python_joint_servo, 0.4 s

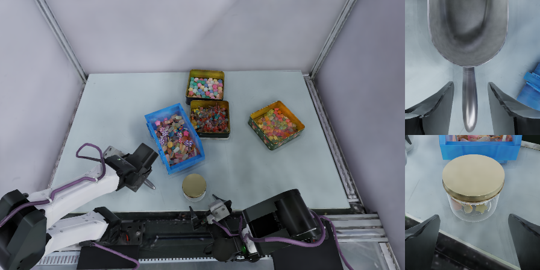R joints 106 116 21 76 79 19, 87 4 55, 90 43 -6, 43 -90 0, 83. L joints -36 65 29 -42 -31 -89, 190 230 50, 46 27 -84, 77 -59 23, 40. Camera -142 16 859, 53 -2 -85, -3 -100 1
right.servo_j([1.843, 2.031, 0.370, 1.326, 1.378, 0.326])
right.gripper.move(0.083)
left.servo_j([-0.636, 1.129, 0.511, -0.725, -0.534, -1.556])
left.gripper.move(0.040)

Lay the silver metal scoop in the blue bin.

right.gripper.move(0.084)
left.servo_j([-0.642, 1.349, 0.624, -0.800, -0.565, -1.569])
left.gripper.move(0.038)
